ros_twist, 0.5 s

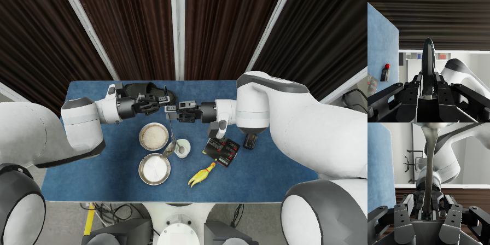R 476 7 268, -4 100 0, -1 0 100, 50. L 520 29 265, 22 -98 0, 1 0 100, 18. Camera 194 -50 893, 37 1 -93, 3 -100 0

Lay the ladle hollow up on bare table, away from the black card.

right_twist: {linear: {x: -0.003, y: 0.000, z: -0.002}, angular: {x: 0.00, y: 0.02, z: 0.00}}
right_gripper: {position: 0.050}
left_twist: {linear: {x: 0.001, y: 0.000, z: 0.000}, angular: {x: 0.00, y: 0.00, z: 0.00}}
left_gripper: {position: 0.000}
